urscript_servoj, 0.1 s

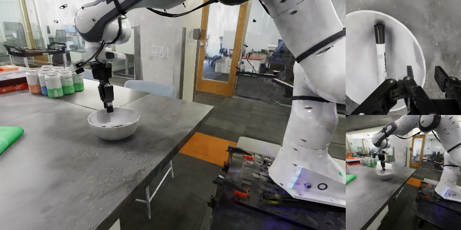R joints 14 37 -12 -84 16 108 120, 651 86 64, -22 14 -97, 80 -55 -26, 39. Camera 151 626 355, 37 -84 -40, -91 -42 5
servoj([0.2438, 0.6525, -0.2167, -1.4650, 0.2817, 1.8769, 2.0884])
rq_move(142)

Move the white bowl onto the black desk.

servoj([0.2525, 0.6350, -0.2183, -1.5108, 0.2832, 1.9292, 2.0870])
rq_move(143)
